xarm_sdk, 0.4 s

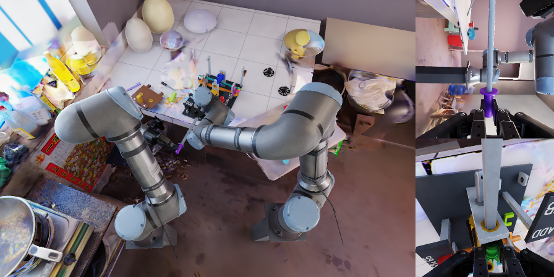R 614 9 117, 58 -7 -81, 47 85 25, 20. L 338 167 112, -50 -87 3, 1 2 100, 14. Camera -122 18 1068, 47 0 -89, -4 -100 -2
right.set_servo_cartesian([613.6, 9.5, 116.6, 162.7, 31.4, 142.0])
right.set_gripper_position(197)
left.set_servo_cartesian([337.6, 166.9, 112.0, 88.5, 0.0, -30.0])
left.set_gripper_position(139)

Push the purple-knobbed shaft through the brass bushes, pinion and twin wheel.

right.set_servo_cartesian([611.0, 12.0, 116.8, 162.9, 31.7, 141.9])
right.set_gripper_position(0)
left.set_servo_cartesian([337.5, 167.0, 112.0, 88.5, 0.1, -30.1])
left.set_gripper_position(0)
